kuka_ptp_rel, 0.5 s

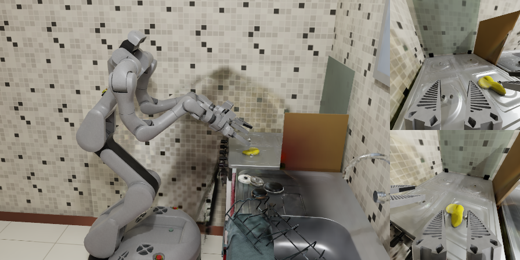R joints -50 14 -31 -117 -18 -70 3, 575 98 76, 73 32 -60, 41 -91 2, 71. L joints 68 17 -15 -121 -11 38 -24, 595 287 78, 88 -24 -41, -26 -96 0, 84. Base. Camera 537 -1796 825, -12 93 -34, 99 13 0

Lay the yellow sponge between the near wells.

R: PTP_REL {A1 0.38, A2 -0.16, A3 0.00, A4 4.81, A5 13.63, A6 3.91, A7 -15.97}
R: GRIP(70.4)
L: GRIP(84.8)
